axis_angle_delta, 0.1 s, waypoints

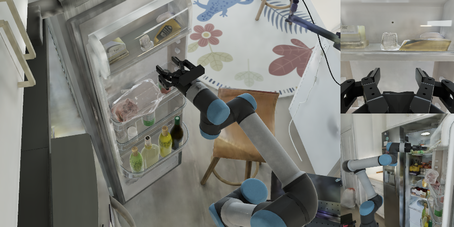R 457 95 1451, 100 -5 -7, -5 -100 -1, 62. Camera -283 703 2588, 42 -35 -84, -65 -76 0

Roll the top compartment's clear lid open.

position: 3.5 -0.5 0.1; rotation: 0.08 1.00 0.04 0.4
